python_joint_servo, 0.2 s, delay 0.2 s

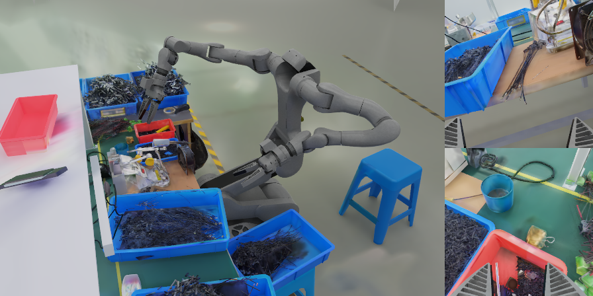R joints -8 -60 -55 -90 79 -79 5, 664 -274 112, 49 26 -83, 45 -89 -1, 59. L joints 168 45 -24 -165 -26 19 35, 364 267 46, 93 2 -37, -10 -95 -31, 119. Camera 888 1480 1112, -28 -77 -56, -94 34 0
right.servo_j([-0.136, -1.051, -0.957, -1.563, 1.377, -1.382, 0.090])
right.gripper.move(0.059)
left.servo_j([2.929, 0.786, -0.413, -2.873, -0.456, 0.339, 0.612])
left.gripper.move(0.119)

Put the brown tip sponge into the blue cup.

right.servo_j([-0.025, -0.915, -1.071, -1.364, 1.490, -1.384, -0.093])
right.gripper.move(0.060)
left.gripper.move(0.118)
